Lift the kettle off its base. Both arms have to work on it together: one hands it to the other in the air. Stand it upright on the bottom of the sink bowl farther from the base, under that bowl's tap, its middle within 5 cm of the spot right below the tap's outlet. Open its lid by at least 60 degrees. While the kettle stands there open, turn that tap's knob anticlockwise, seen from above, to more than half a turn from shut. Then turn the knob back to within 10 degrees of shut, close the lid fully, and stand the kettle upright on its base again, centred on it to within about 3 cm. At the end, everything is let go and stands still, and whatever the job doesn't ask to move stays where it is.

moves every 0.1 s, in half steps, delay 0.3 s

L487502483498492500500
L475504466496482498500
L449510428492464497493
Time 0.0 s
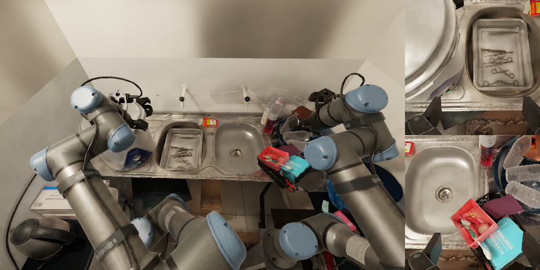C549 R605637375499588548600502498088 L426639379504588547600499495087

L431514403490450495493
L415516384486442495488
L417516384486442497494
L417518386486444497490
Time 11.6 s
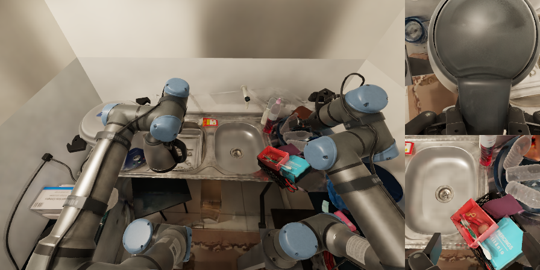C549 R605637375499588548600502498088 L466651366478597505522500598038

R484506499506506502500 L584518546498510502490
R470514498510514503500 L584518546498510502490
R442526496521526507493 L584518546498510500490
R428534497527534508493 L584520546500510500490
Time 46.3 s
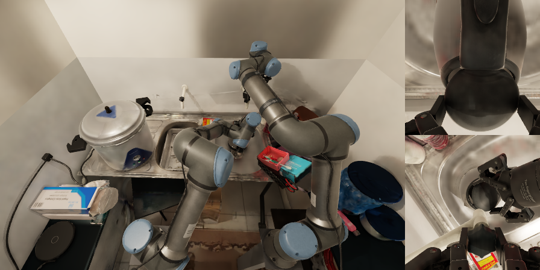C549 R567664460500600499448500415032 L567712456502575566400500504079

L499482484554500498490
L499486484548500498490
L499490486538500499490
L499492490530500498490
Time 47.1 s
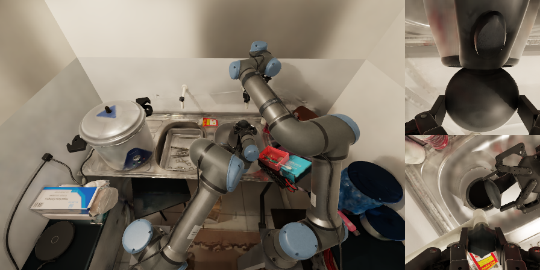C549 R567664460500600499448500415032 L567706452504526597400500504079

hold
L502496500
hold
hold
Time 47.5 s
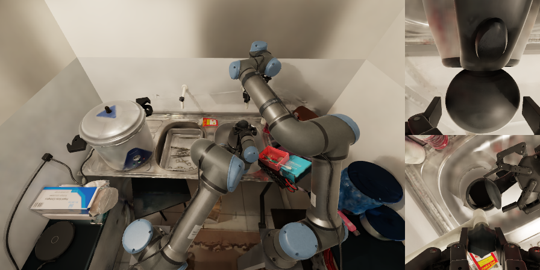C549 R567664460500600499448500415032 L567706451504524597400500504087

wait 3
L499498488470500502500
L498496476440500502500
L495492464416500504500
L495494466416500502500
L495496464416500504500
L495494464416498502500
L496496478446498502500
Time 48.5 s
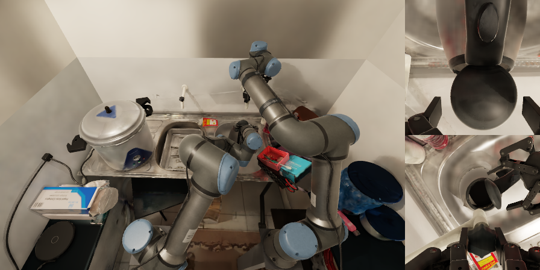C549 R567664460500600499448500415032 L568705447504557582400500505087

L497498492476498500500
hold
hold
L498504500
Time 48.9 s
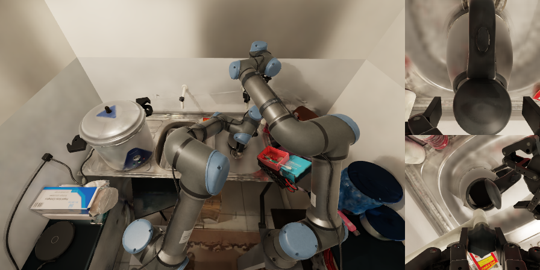C549 R567664460500600499448500415032 L567704442502586550400501504087

L498504500
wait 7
R502498500502480500490 L500500500500500500470
R502498500500460500490 L500500500500500500470
R502498500500424500490 L500500500500500500472
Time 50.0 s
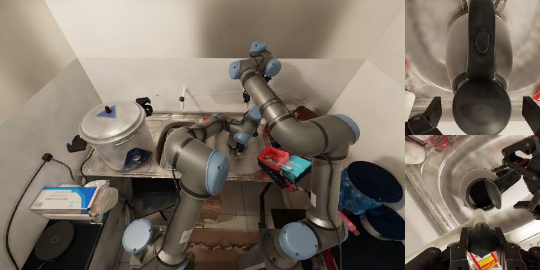C549 R567664460500600499448500415032 L567705442502586550400500504087

R502498500500404500490 L500500500500500500487
R502498500502382502490
R502498500502376502490
R502498502500372500490
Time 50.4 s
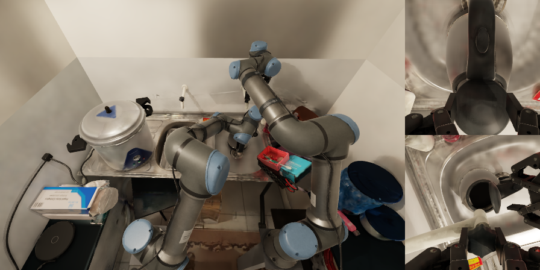C549 R567664460500600499475499403032 L567705442502586550400500504057

R502498502500374500490
R504498502500374500490
R502498502502374500490
R502498504502372500490
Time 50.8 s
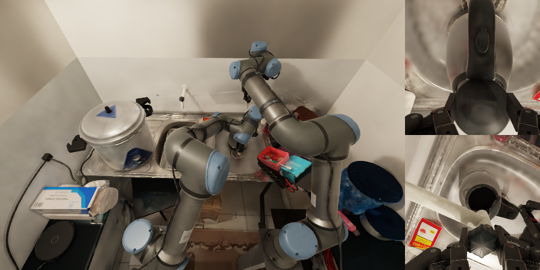C549 R567664459500600499550499413032 L567705442502586550400500504058

R502498504502372500490
R502498504502372502490
R502498504502374502490
R500498504502372502490
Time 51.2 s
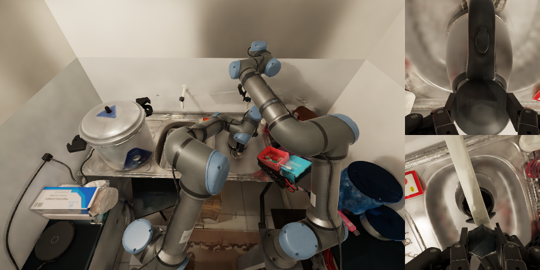C549 R567664459500600499597499476032 L567705442502586550400500504058

R500498504502372500490
R500498504502372500490
R500498504502374500490
R500498504502388500490
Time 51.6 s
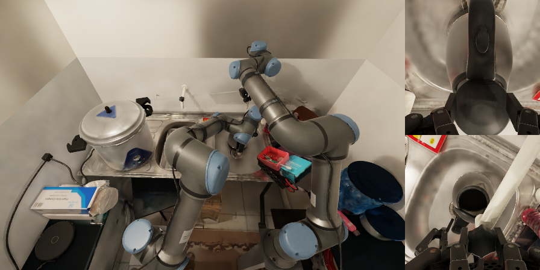C549 R568664459500600499585501553032 L567705442502586550400500504058

R498498504502404500490
R498498504502446500490
R498498504500478502490
R498498504
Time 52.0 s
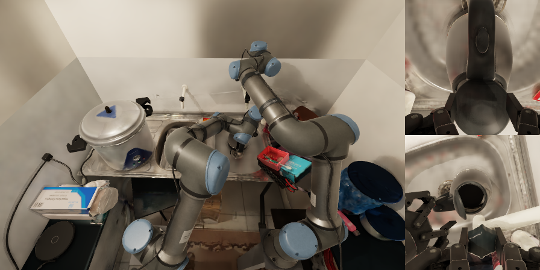C549 R568664459501600499526501597032 L567705442502586550400500504058

R498498502
R498498504
R498498504
R498498504
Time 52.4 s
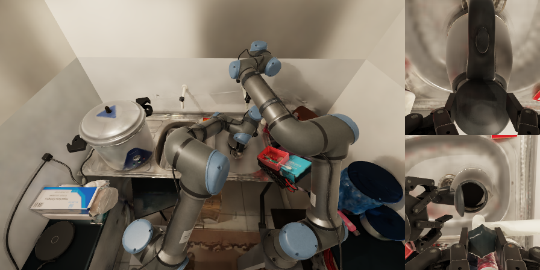C549 R568664459500600499510501600032 L567705442502586550400500504058

R498498504
R498498504
R498498504
R498498504
R498498504
R498498504
R498498504502520500490
R498498504502540500490
R498498504502574500490
R498498504502594500490
R498498504502616500490
R498498504502624500490
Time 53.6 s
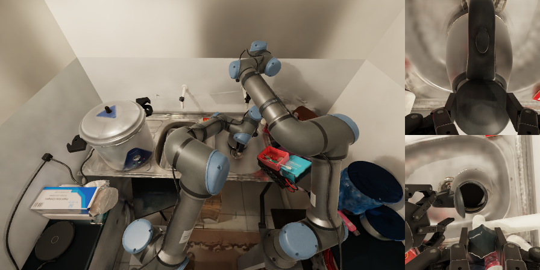C549 R568664459500600499526501597032 L567705442502586550400500504058

R500498504502628500490
R500498504502628500490
R500498504502626500490
R500498504502628500490
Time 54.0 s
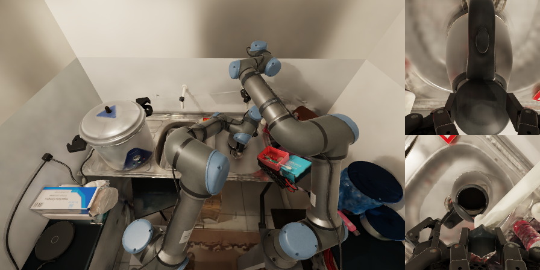C549 R568664459500600499582501557032 L567705442502586550400500504058

R500498504502628500490
R502498504502628500490
R502498504502626500490
R502498504502628500490
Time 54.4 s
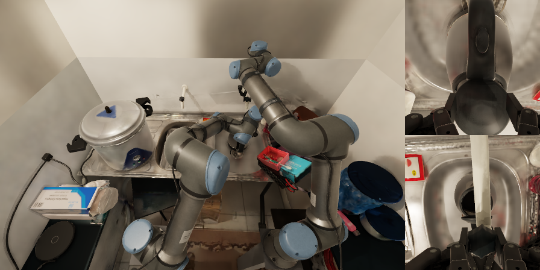C549 R567664459500600499598500480032 L567705442502586550400500504058

R502498502500628500490
R502498502500628500490
R502498502500624500490
R502498502500624498490
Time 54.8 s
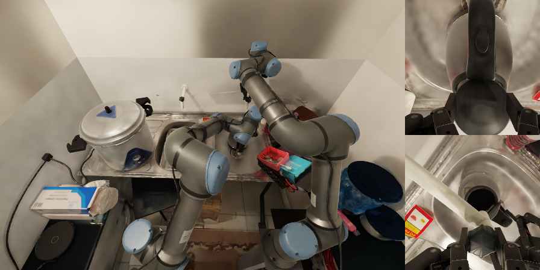C549 R567664459500600499554500416032 L567705442502586550400500504058

R502498502500606498490
R502498500502590498490
R502498500502560500490
R502498500502542500490
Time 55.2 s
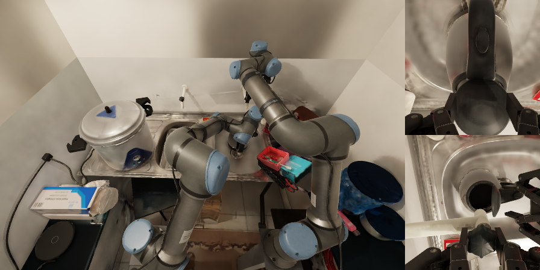C549 R567664459500600499479499402032 L567705442502586550400500504058

R500498500500518500490
R500498500500508500490
hold
hold
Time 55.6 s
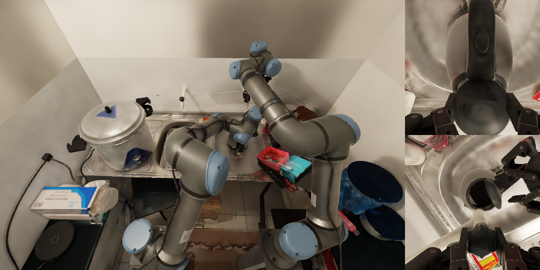C549 R568664460500600500445500417032 L567705442502586550400500504058

R500498500500500500526 L501500512
R500498500500500500526 L500500526
R500498500500500500526 L501504538
R500500500500500500519 L501506538
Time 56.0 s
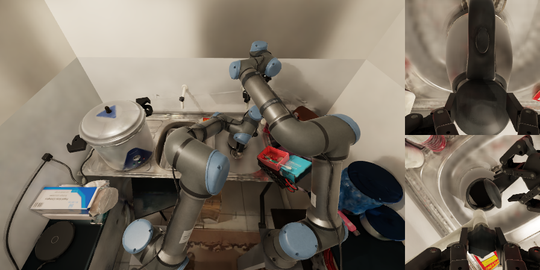C549 R568664459500600500443500418032 L567705442502586550400500504058

R500482500500498500506 L503514538
R500462500500496500500 L503518538
R500448500500494500500 L503524536
R500454500500494500500 L502526532
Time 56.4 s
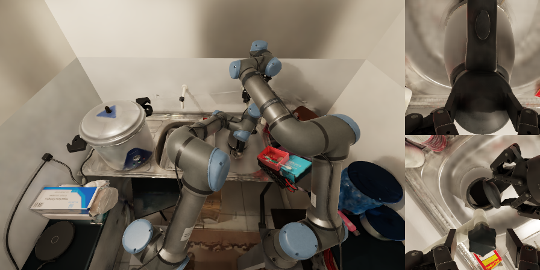C549 R568663460500600500443500418058 L567705448502586550400500504058

R500454500500494500500 L502526524
R500454500500494500500 L501524520
R500472502 L501518512
R500490502 L501516508
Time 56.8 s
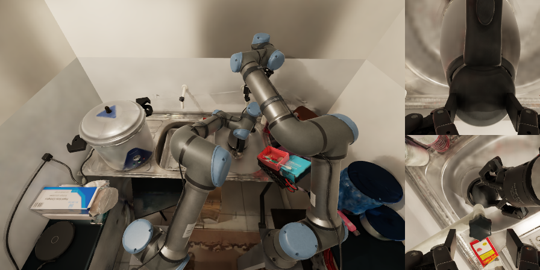C549 R568654459500600500446500416058 L567710454502587550400500504058

R500504502 L500512504
L500512502
R500504500 L500508500
R500504500
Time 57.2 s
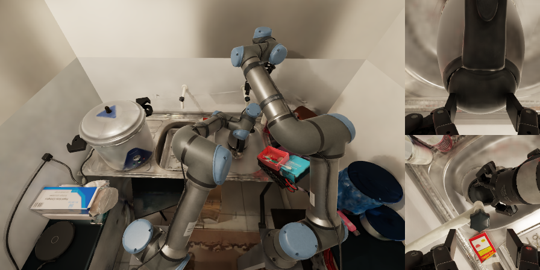C549 R568649460500600501448501415058 L567713456502586550400500504058

L500494500
L500486500
L501480490496502500500
L501472482494502500500
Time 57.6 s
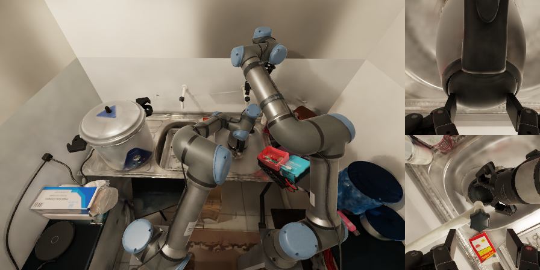C549 R568649460500600500448501415058 L567714456502586550400501504058

L500474468488500501500
L499478458486500501500
L502484468490500499500
L503488486
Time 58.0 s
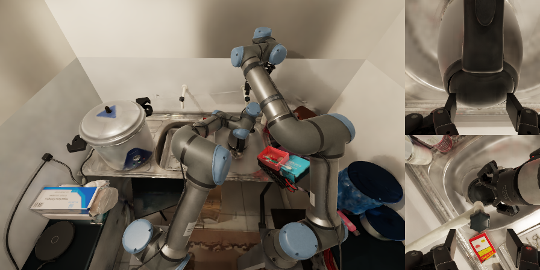C549 R568649460500600500448500415058 L567712454502588547400500504058

L502494500
L502494502
L502494500
L502494500
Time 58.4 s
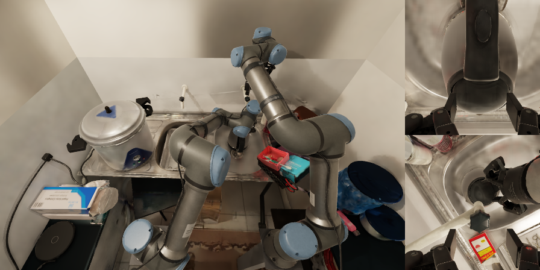C549 R568649460500600500448500415058 L567711449502591542400500504058

L500496500
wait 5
R517490483 L498508472488500501500
R533480463 L498514444478500502500
R565460427500494498500 L497530428470500502500
R581448406502488498500 L497540436472500502500
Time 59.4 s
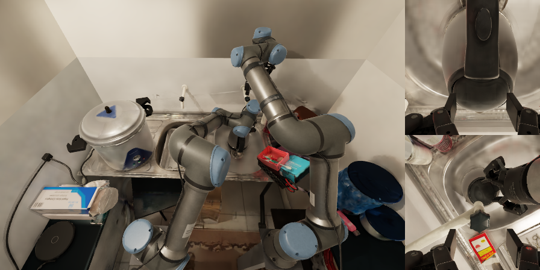C549 R568649459500600500448500415058 L567710449502591542400501504058

R586452389503468492500 L499556466478500502500
R576462390505452486500 L499564490484498501500
R559476397505438480500 L499564508490498501500
R547484408505436480500 L499554508494498500500
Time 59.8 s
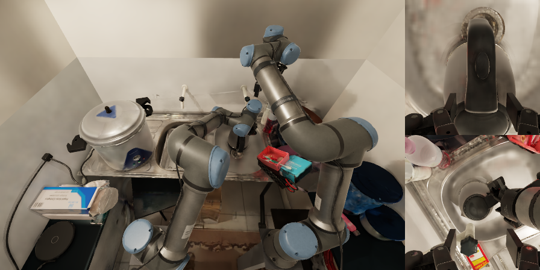C549 R579643447502600500452501412058 L567715438501596527400500504058

R540490415505436482500 L499542508
R540490417505436482500 L501534508
R540488417507436481500 L498522504
R538488417507436481500 L500514502
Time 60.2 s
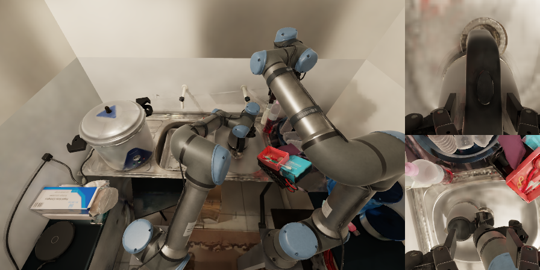C549 R590640429512599505487506401058 L567725438501598521400500503058

R538490417507436481500 L498506500
R538490417505438482500 L500504500
R540490419505436480500 L498504500
R540490419505436480500
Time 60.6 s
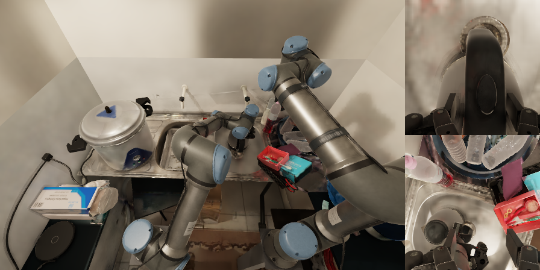C549 R597638414519597515528509404058 L567728439501598521400500503058

R538490417507436479500
R538490417507438481500
R531490432505448486500
R524494448503460488500
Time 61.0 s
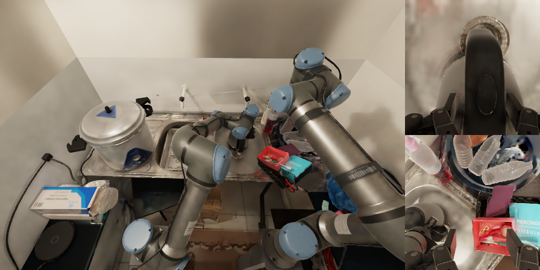C549 R604637400523594526564505423058 L567728439501598521400500503058

R512496473502480494500
R505498488502492498500
hold
hold
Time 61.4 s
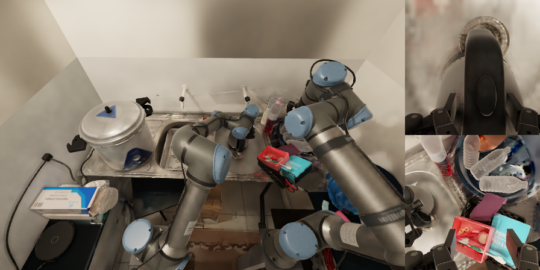C549 R610636388522591535584500446058 L567728439501598521400500503058

hold
L500500500500500500460
L500500500500500500460
L500500500500500500460
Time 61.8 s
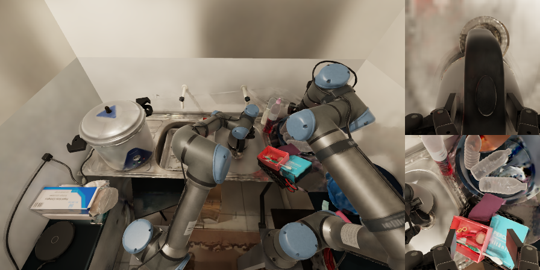C549 R610636387522591536585500447058 L567728439501598521400500503058

L500500500500500500460
L500500500500500500462
L500500500500500500462
L500500500500500500462
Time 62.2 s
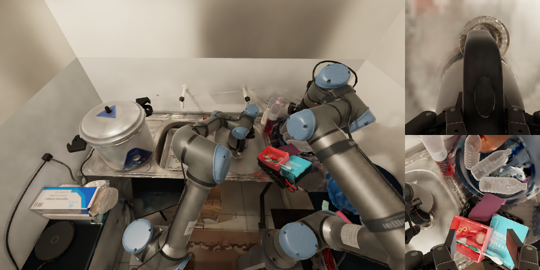C549 R610636387522591536585500447058 L567728439501598521400500503038

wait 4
L500494498
L500488496
L501472490504500500490
L501454486
L499432480508502499490
L496422478506500500490
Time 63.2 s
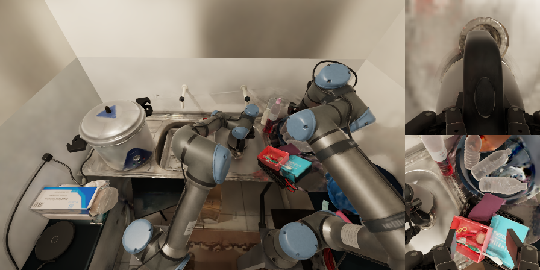C549 R610636387522591536585500447058 L566728439501598521400500503038

L490414467
L485410463
L481406459
L481406461
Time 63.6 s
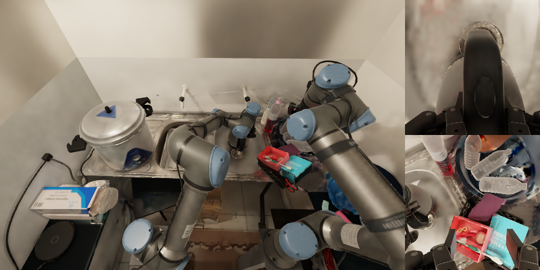C549 R610636387522591536585500447058 L566719435500597523400499504038

L479408459
L477410458
L471414454504498498490
L466414452504496498490
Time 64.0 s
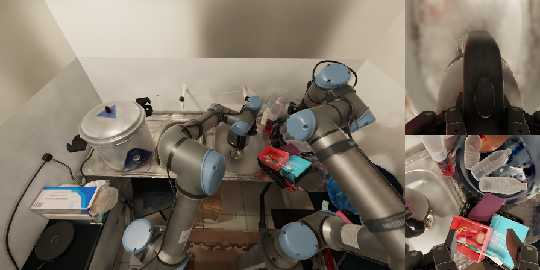C549 R610636387522591536585500447058 L562704428500597523400499503038

L456420449502492498490
L450422450502490500490
L442430448502488500490
L440432448502488500490
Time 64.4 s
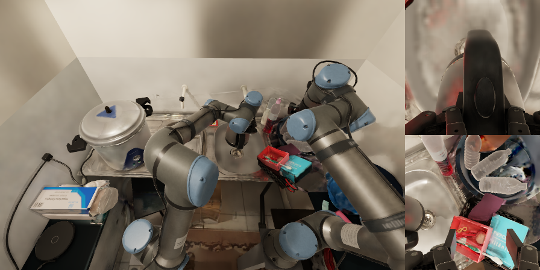C549 R610636387522591536585500447058 L557690419500597524400500502038

L438434448502488500490
L438436448502486500490
L440440450502486500490
L442444454502488498490
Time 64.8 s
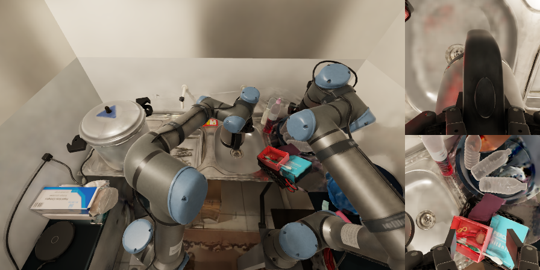C549 R610636387522591536585500447058 L547679410498597523400500495038

L459456467502492498490
L472468478504494500490
L489482491
L494488496
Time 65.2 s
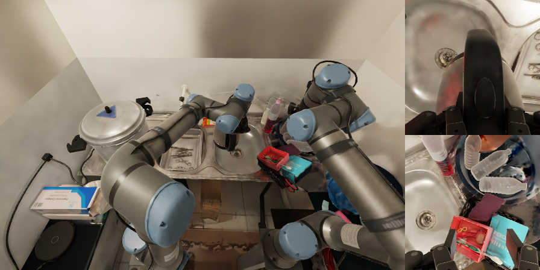C549 R610636387522591536585500447058 L536670401497597523401500487038

L500492500
L500492500
L500492500
L500492500
